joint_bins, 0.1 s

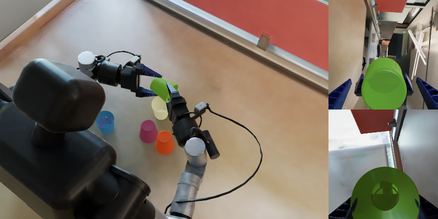R joints -16 -25 13 -94 -106 36 -76, 470 -26 219, 63 77 -6, -10 1 -100, 77. L joints -29 29 -17 -74 123 52 88, 471 14 219, 40 -92 -4, 11 0 99, 102. Camera -126 -432 1300, 42 29 -86, 57 -82 0

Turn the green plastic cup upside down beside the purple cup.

128 128 128 128 128 128 128 172 126 128 128 132 129 131 128 154
